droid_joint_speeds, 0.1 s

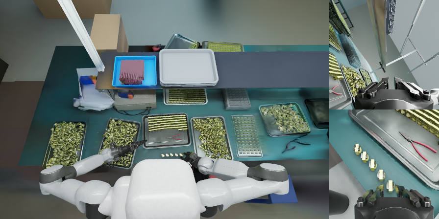R joints -16 11 -81 122 54 -15 14, 249 -193 27, 31 38 -87, 77 -64 0, 29. L joints 33 -29 56 -90 -107 -8 61, 321 70 224, 33 -92 20, -47 3 88, 14. Camera 67 -36 1339, 40 -2 -92, -2 -100 2

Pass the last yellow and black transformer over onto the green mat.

[0.19, -0.51, 0.11, 0.49, -0.01, -0.26, -0.20, 0.68, 0.00, 0.00, 0.00, 0.00, 0.00, 0.00, 0.00, 0.83]
